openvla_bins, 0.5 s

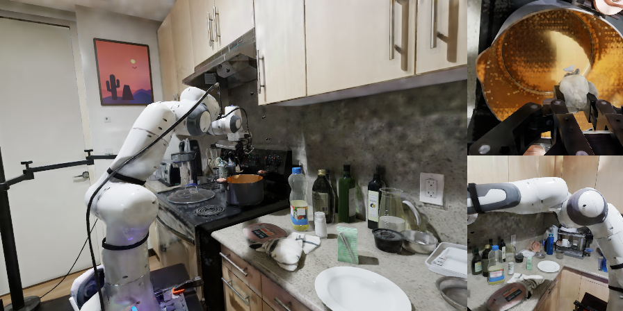R 34 70 1305, 13 94 32, -73 -13 67, 24. Camera 411, -6 -99 -11

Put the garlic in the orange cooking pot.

126 128 135 128 126 128 1
